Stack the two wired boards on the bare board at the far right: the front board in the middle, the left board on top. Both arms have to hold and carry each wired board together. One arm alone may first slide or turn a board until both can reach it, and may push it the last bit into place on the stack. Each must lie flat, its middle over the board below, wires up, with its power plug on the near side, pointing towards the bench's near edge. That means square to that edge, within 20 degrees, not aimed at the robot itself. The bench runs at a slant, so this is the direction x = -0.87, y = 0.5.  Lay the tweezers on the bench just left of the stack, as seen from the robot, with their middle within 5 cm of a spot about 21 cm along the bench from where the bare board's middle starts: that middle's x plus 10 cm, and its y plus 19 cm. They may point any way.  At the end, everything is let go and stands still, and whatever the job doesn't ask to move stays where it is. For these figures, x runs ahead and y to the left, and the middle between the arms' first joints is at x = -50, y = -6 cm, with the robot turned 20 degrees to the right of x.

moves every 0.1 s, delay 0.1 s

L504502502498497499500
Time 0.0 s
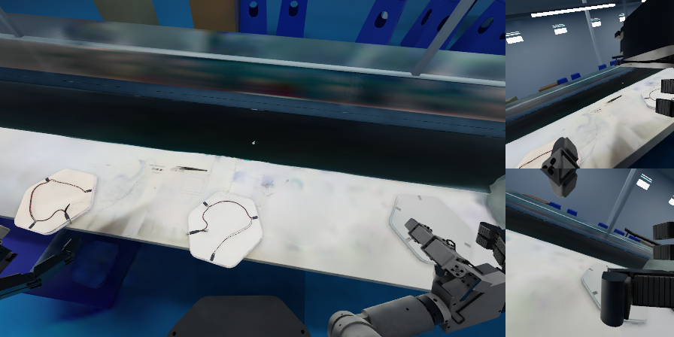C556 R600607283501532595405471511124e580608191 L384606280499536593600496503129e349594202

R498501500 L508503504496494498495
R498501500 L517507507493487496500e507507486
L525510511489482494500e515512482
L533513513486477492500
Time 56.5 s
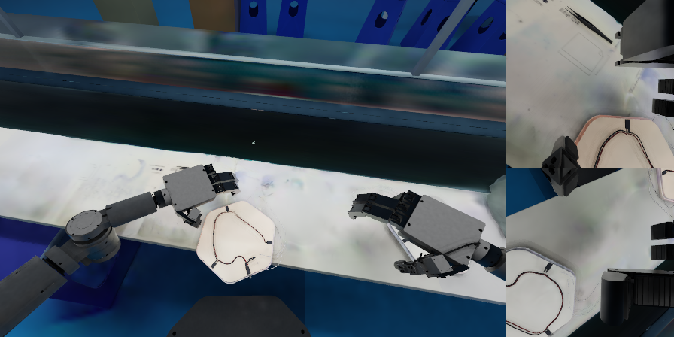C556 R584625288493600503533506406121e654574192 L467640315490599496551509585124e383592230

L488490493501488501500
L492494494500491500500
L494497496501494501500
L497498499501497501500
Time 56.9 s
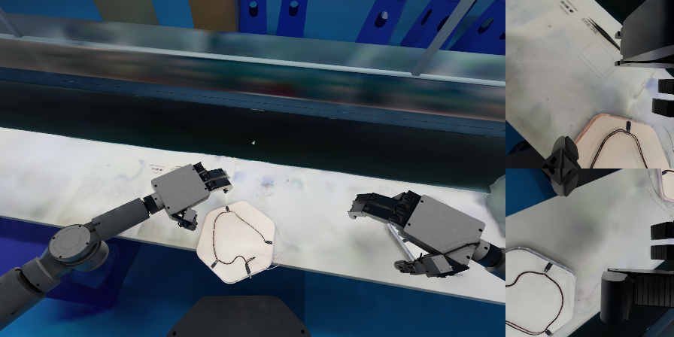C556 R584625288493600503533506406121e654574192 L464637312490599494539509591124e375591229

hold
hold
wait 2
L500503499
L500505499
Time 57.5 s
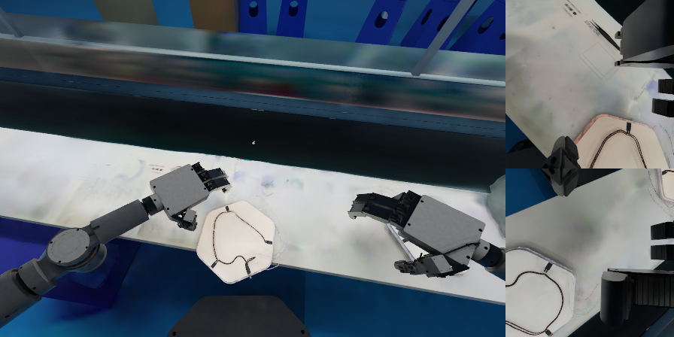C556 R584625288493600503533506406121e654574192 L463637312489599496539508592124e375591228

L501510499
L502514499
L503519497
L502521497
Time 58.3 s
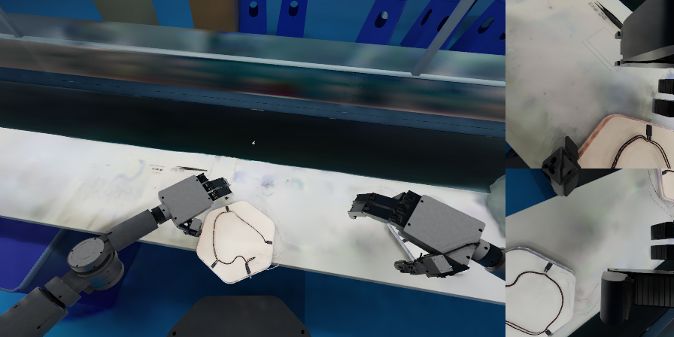C556 R584625288493600503533506406122e654574192 L465649311488599495539509592124e387599219

L511502495499501500500
L516501495499502500500
L522500497500505500500
L527500499500508500500
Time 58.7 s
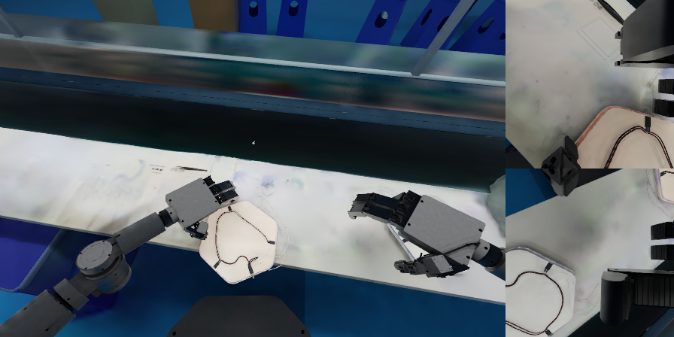C556 R584625288493600503533506406122e654574192 L471649309488599496542509590125e391598221

L527499500500509500500
L523498502500509500500
L517499501500507499500
L511499501500505499500
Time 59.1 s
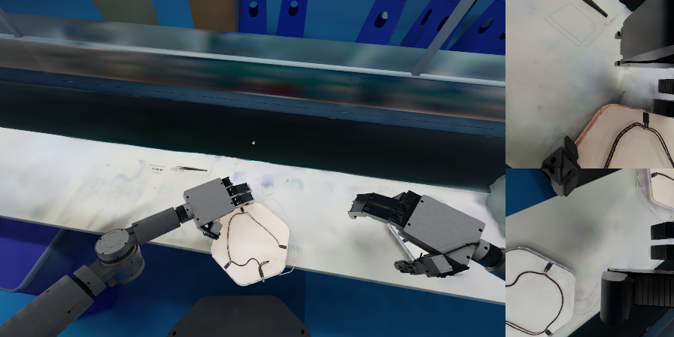C556 R584625288493600503533506406122e654574192 L481649310487599498553509584124e397596225

L505500500
hold
hold
hold
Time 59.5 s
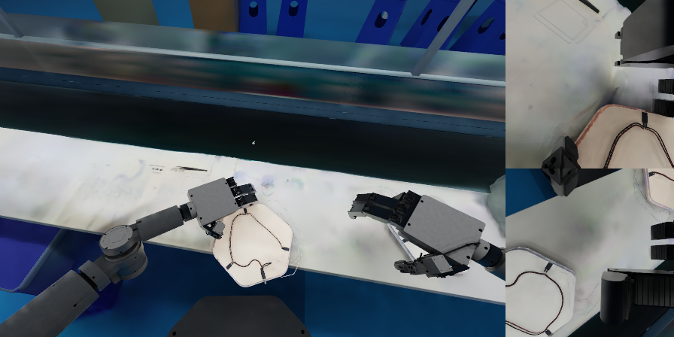C556 R584625288493600503533506406122e654574193 L482649310488599497555509583124e399595227

R495500504 L499497501
R489501508499501500500 L498495502
R477503518499502501500 L496489504
R466504526500503502500 L494485505
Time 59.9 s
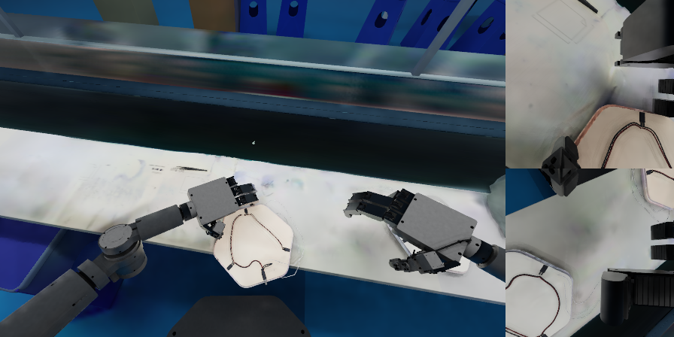C556 R579627291493600502532504405122e652576199 L482647310489599496555509583124e397595226

R457504534500503503500 L492485496502497499500
R452505538499503503500 L492487486502494497500
R450504540500504503500 L492494468503492494500
R451503539500504503500 L492500455504490493500
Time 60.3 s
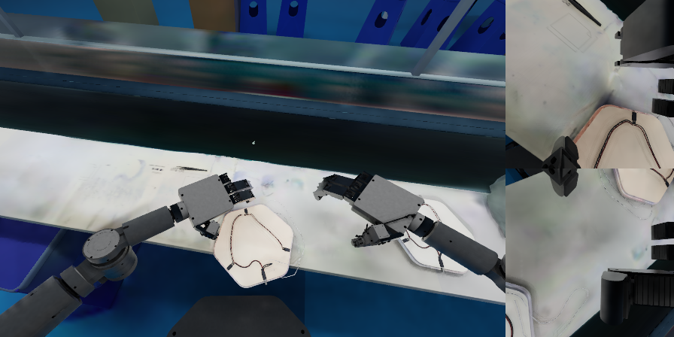C556 R559630306489599501526504404122e643582216 L479640305494600501549502587124e392598216

R448504539499503503500 L492505444502488491500
R448504540500504503500 L493505440503487490500
R451505537500504503500 L494506437502486489500
R454508533499503503500 L495505437501487488500
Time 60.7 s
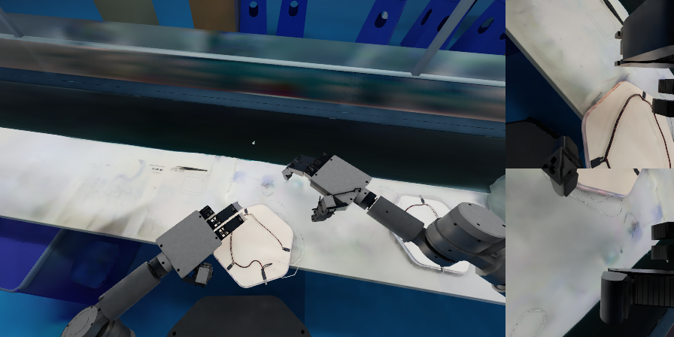C556 R538633322484599500520503402122e626588231 L476642281505600508532491594125e401603180

R466510525499502502500 L494505438502487488500
R475511517500501502500 L494504439502486489500
R487510508 L494506444502487490500
R494507501 L495509450502489491500
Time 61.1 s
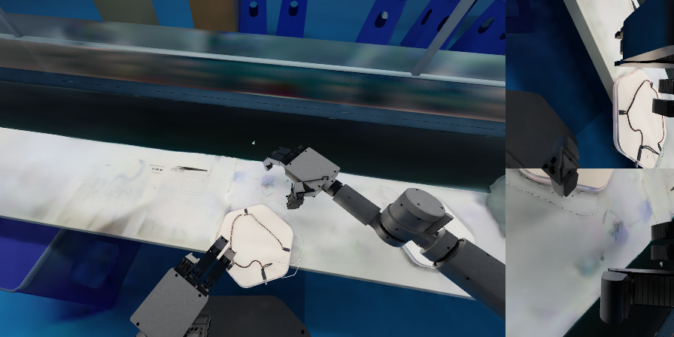C556 R526637329482598500519504402122e611592235 L474644256518597515512482598125e418591152

R498503500 L497512464501493493500
L498511477501495495500
L498509490501497498500
L499507497
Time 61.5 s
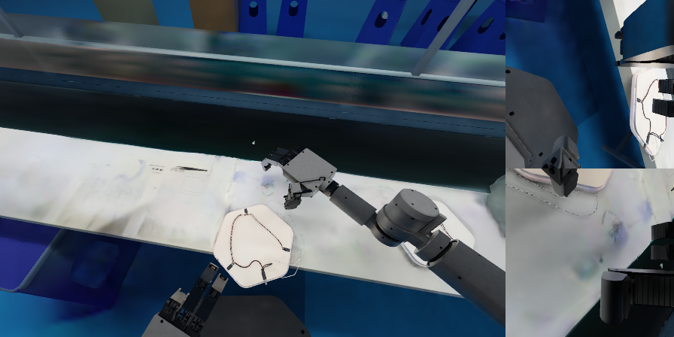C556 R527638329482598500518503402122e609593235 L474648244523595519503480598125e422586147

L499504500
hold
hold
hold
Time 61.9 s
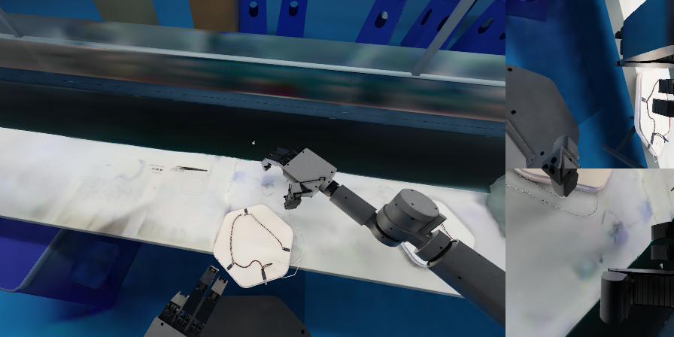C556 R527638329482598500518503402122e608594235 L473649245523595519502480598125e422587147

R500503500 L500503500
R500506500 L500505500
R498512499 L500511500
R497517499 L499516500
R497518498 L499517501
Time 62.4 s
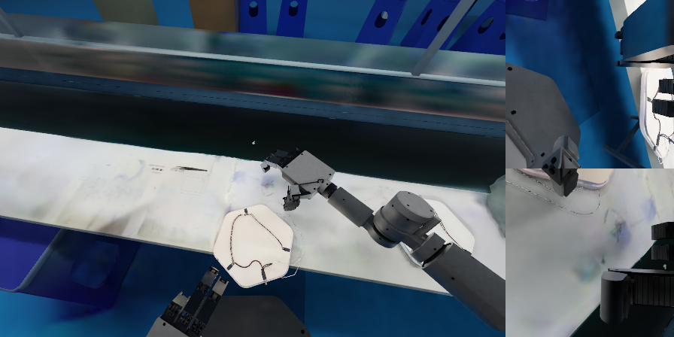C556 R526643329482598500519504402122e604595233 L473653244523595519502480598125e422589150

R496517498 L499517501
R496512497 L500516502
R496508497 L501515502
R496505497 L502512502
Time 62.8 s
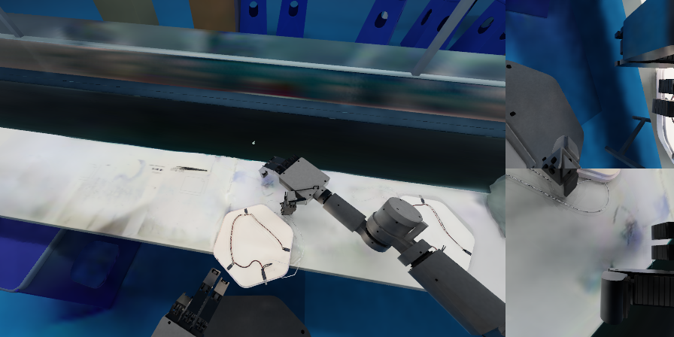C556 R525648328482598500519504402122e599598230 L473660245523595519502480598125e422592156

R495503497 L503510503
R495501496 L504506505
R495501496 L505502505e509500507
R496501496 L505500504e509498505
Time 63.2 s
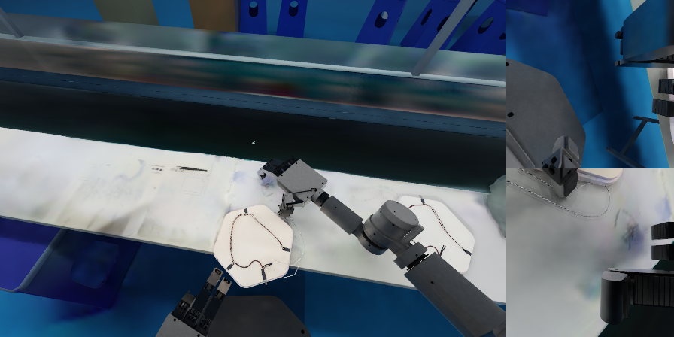C556 R524649327482598500518504402122e597599229 L475664246523595519502480598125e423594160

R496500496 L506498505
R497500497 L506497505
R497499497 L506496505
R497494497 L505493504
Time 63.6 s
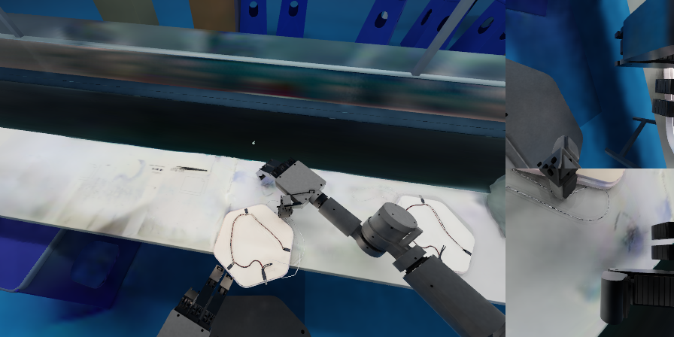C556 R523649327484599502518505402120e598599229 L476662248523595520502479598122e425593160

R497490498 L504489502
R498486499 L502484501
R499483499 L501483500
R500482499 L501482499
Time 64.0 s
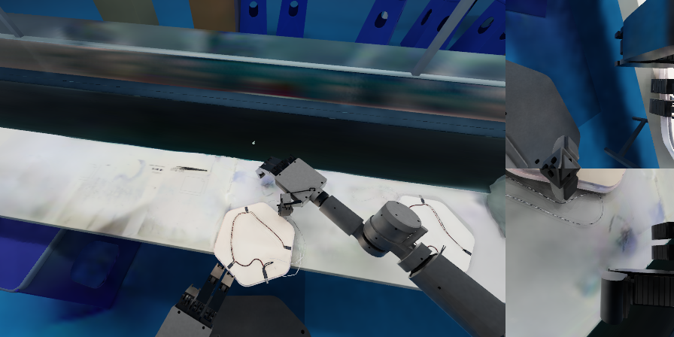C556 R523643326484599502518505402119e603597231 L477657249522596519502480598119e426590157

R500483499 L501483499
R499488499 L501488499
R499493499 L501493500
R499496499 L501496500
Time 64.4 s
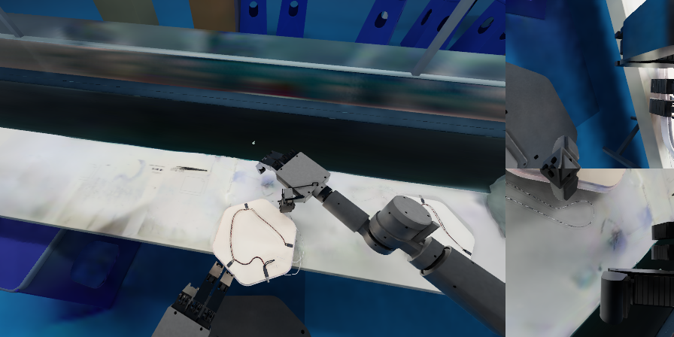C556 R523638326484599502518505402119e607595233 L477652249522596519502480598119e427588153

R499498499
hold
hold
R498500499
R498500499
R499500498
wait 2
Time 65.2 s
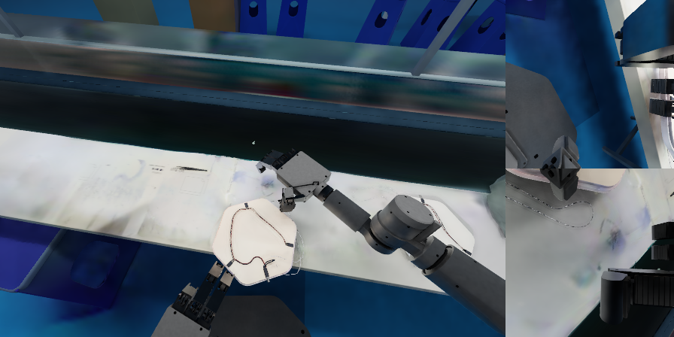C556 R523638326484599502518505402119e608595233 L477651249522596519502480598119e427588152

hold
R505500498499502502500 L503498502500502500500
R511500497499503502500 L506497504499504500500
R524501495498506503500 L512494508499507502500
R535501493497509504500 L517492511499510503500
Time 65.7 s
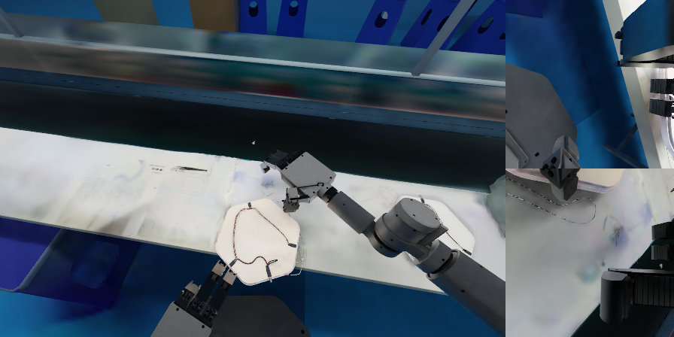C556 R529637326482598502512505401119e612596229 L480650251522596516508482598118e425589153

R546503490497511504500 L523489514498512503500
R552503489497512505500 L526488516498513504505
R553503487497512506500 L528488517499513504505
R552502487497512505500 L529487517499512504506
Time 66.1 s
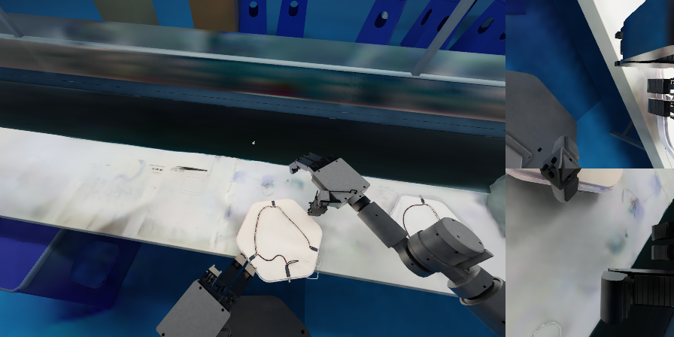C556 R551638323478597503494502400117e620599216 L491646257521597508527486595116e422593159

R551503486497511505505 L530487516499512505506
R550503485497511506505 L532487515500512505507
R548502484498510506505 L533487515500511504507
R547502484498510506505 L534487513500511504507
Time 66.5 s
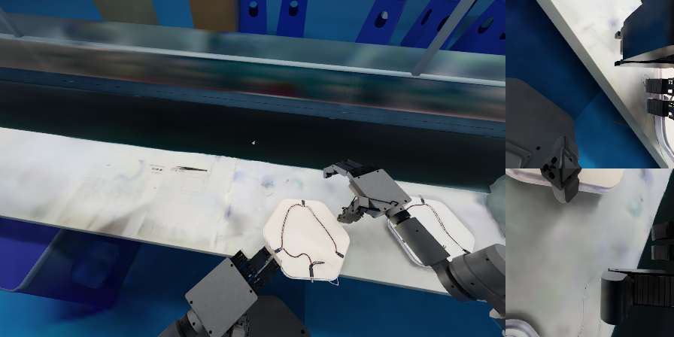C556 R574639317473596505478499403116e625600201 L504641263516599503543490590114e420598171

R544502484498509506505 L533487511500510505507
R545502484499509506506 L535487511500509505508
R544501483499508505506 L536487509501509505508
R543501483499508506506 L537486507501508504508
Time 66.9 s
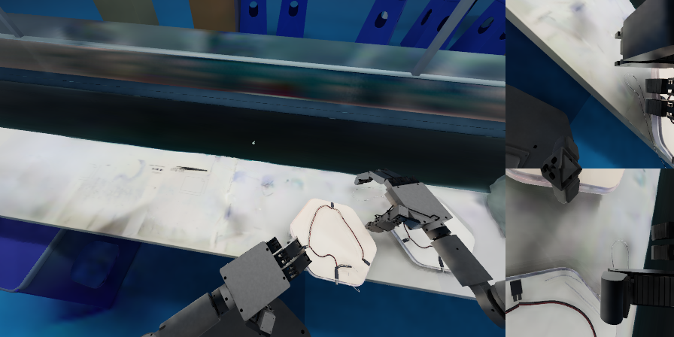C556 R595640311468594507465495407115e626599189 L519636268509600500556495583113e421600188

R542501483499507506506 L538488505501507504508
R541502483499506506506 L539488504500507504508e519486535
R540501484500505505506 L538491501500506503508e524482527
R539500485500504503506 L537495499500504502509
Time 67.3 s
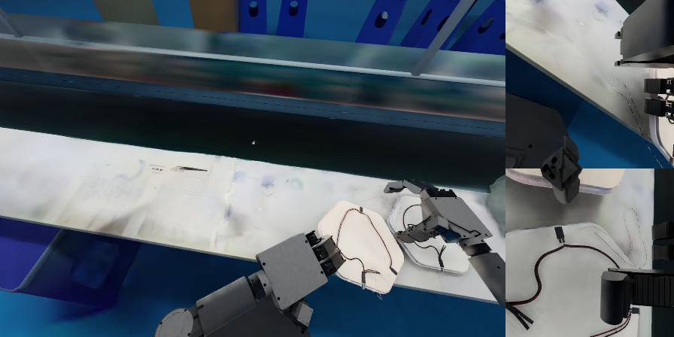C556 R614641304463592510456492410114e626597181 L534632270503600500564498577112e429594200

R530500489500503499506 L529505497497502500509
R523501491500502496506 L520515496496500499508
R513502494500501492506 L511523495494499499508
R505503497500501488506 L505527495492497499508
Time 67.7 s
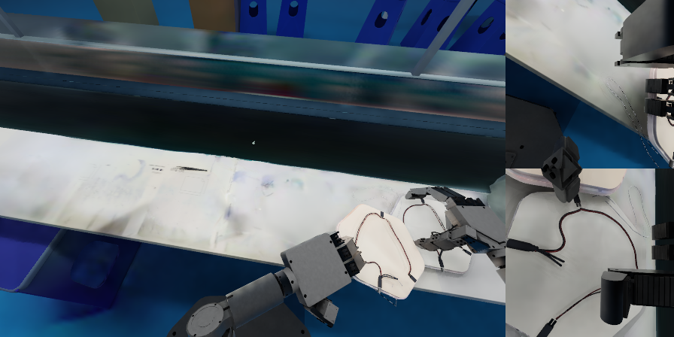C556 R625641301470595511453495412116e626596177 L543639268502600495565502576114e440586204

R499502499500500488505 L501525496494497500507
R498501499500500489500 L500519498494498500505
R499500500500500491500 L498514499496498500500
R499499500500500492500 L495509500497498500500
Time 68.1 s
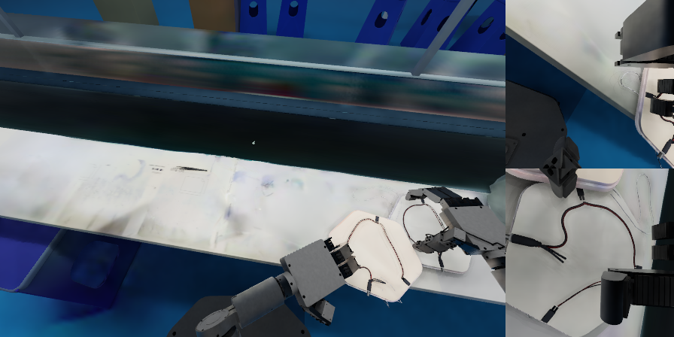C556 R624641300484598512452503412122e625597176 L543648267502599488562508578123e443583206

R501499500500500494500 L492506499
R503499500500500496500 L490504500499500500500
R505499500 L488503499e483515496
R507499500 L487500499e480517495
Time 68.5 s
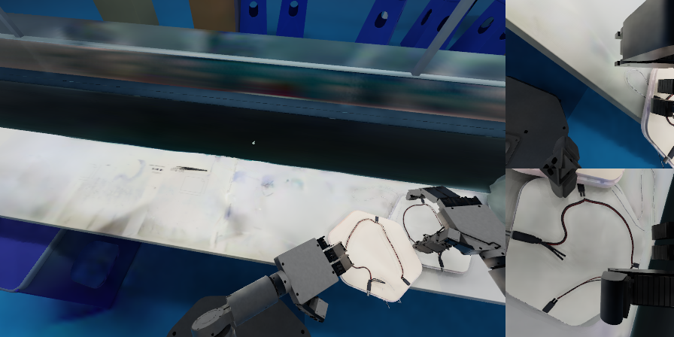C556 R624641300491599512453506412122e625596175 L540649266504599485562510578123e440586205

R508496500 L485494500
R508493500 L483490500
R503488499 L480485500
R499484499 L478480500
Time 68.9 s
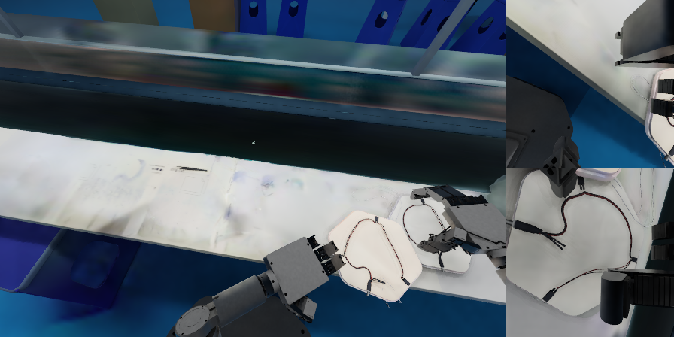C556 R627638300492599512453507412122e629594175 L533644266504598483562511578123e427594205

R487486497500496499494 L473481504502500502500
R475489494500493499494 L471480507503499503500
R462495491499491499491 L464482515504497504500
R454500490499489499491 L459483521504496504500
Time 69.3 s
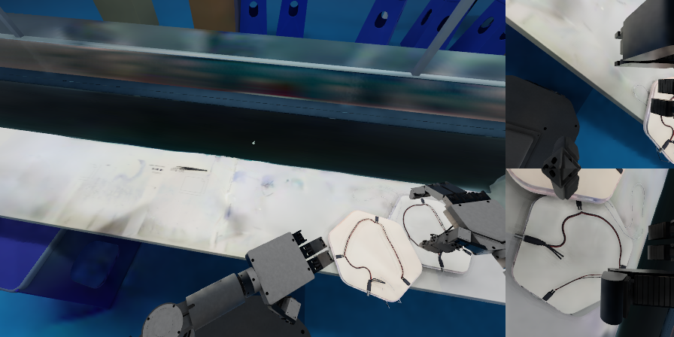C556 R617633298492599511461507408107e634591174 L522635267503599484560511579123e407595218

R451502489499488499492 L451485530506495506500
R449502489499487499492 L448487533505494506500
R447502488499487499488 L447487531504494506500
R447502488499487499492 L448486531504494505500
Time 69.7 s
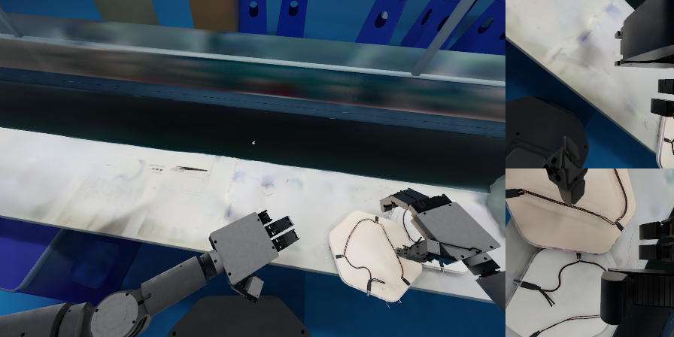C556 R595634293491599508479506402088e637589176 L500629279495600491553510584124e387583239

R447502489499487499490 L455487527503494504500
R447502489499487499492 L459490524503494505500
R448501489499487499489 L472492516502496503500
R448501489499487499491 L482495511501498502500
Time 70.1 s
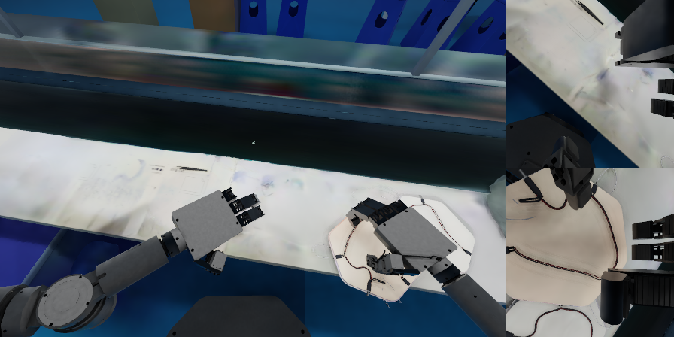C556 R572635287492600504499504400066e640590183 L483624289489599495545509589124e376575245

R451503490500488499490 L492498505
R454505491500489499493 L498499501e498503497
R466512493499492499495 Le499505497
R476517494499494500500
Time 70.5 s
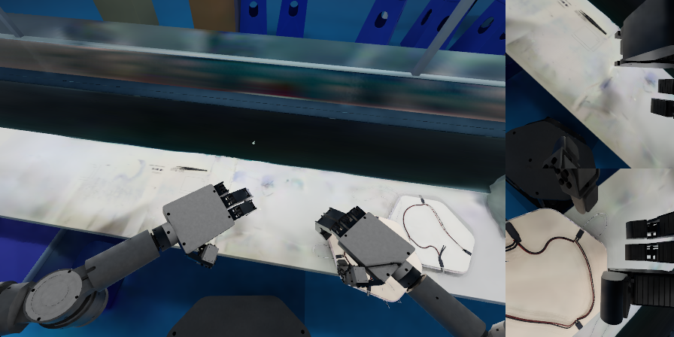C556 R553638283493600502515503401052e639592192 L481624290488599496545509589124e373573245

R487519498500497500500
R495519500
R499515500
R499509499
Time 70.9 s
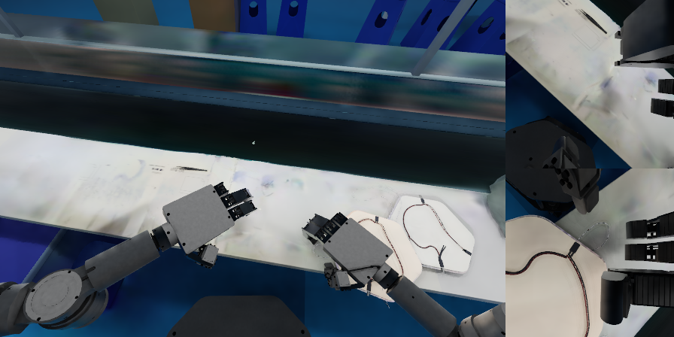C556 R550646282493600502518503402050e634596192 L481624290488599495545509589124e373574245

R500504500
hold
hold
hold
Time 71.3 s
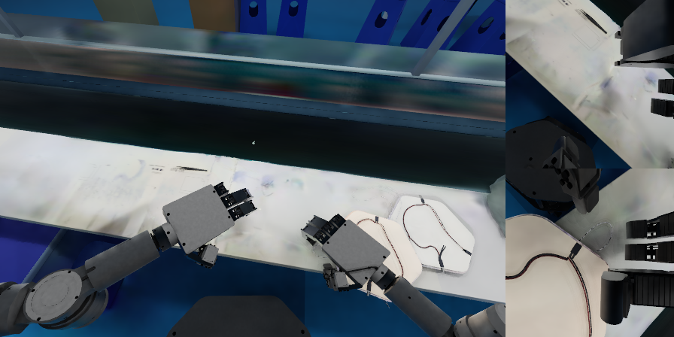C556 R550647282493600502518504402050e632597190 L481624290488599495545509589124e373574244

R500502498500499500500 L497502505499497499500
R501504497500498500500 L495503510498494499500
R503507494500496500500 L489506521497488498500
R505510491500494499500 L484507530495483497500
R508510491500494499500 L479511539492478497500
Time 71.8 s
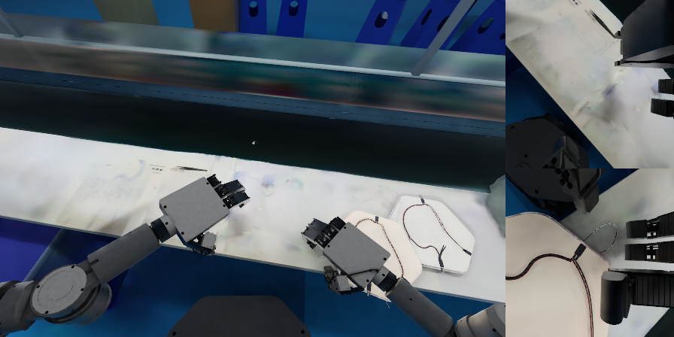C556 R551649280493600502523504403050e633596189 L476626298493599489530513595124e375576243

R509509493500495500500 L476512545491474496500
R511506497500497500500 L474512547491472495500e521514494
R513503499 L474513547491472495500e527514494
R516500502501498500500 L475514546490473495500
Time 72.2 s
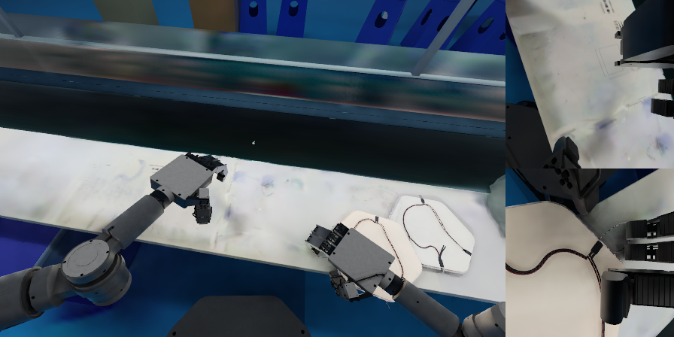C556 R556652279494600502528504404050e634595187 L465631318507597476491525597124e384579243

R518500503 L476513546491473496500
R520501503500498500500 L480510540492476496500
R520500504500497500500 L484507534493480496500e540497500
R520500504500497499500 L489504523496487498500e531499497
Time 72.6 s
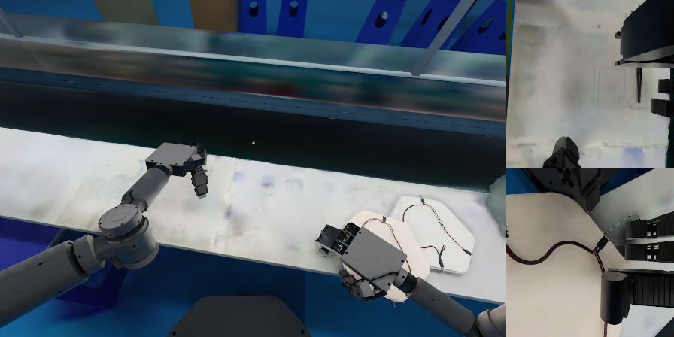C556 R563652279492600502532504405049e636593187 L454636336523592470460537584124e397579244

R521500505500497499500 L494504513497492498500
R521500505 L498502506499497499500
R521500505500498500500
R520499504500497500500
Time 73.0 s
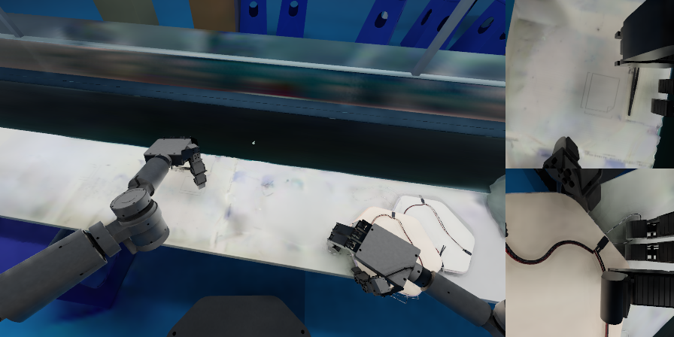C556 R572652281493600501535504406049e639591189 L453637339526591469455540580124e404578243

R521498505500497500500 Le504505496
R520496504500497500500 Le505505495
R521495504500497500500
R521493504
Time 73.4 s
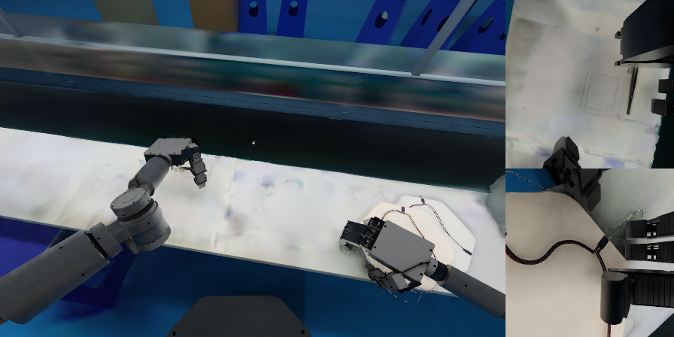C556 R581651283494600501540503408050e641589192 L453637339526591469455540580124e405579243

R520492505500498500500
R521493505500497500500
R520494504501497500500
R520497504501497500500
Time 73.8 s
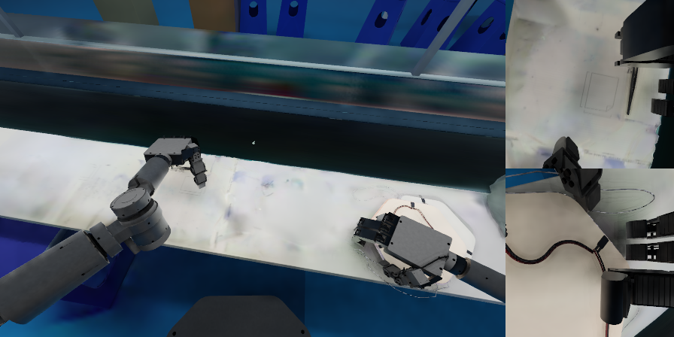C556 R590648285493600501543504410050e644586196 L453637339526591469455540580124e405579242

R521499505500497500500 Le504504496
R521501506 Le505504496
R520502505500498499500
R519502506
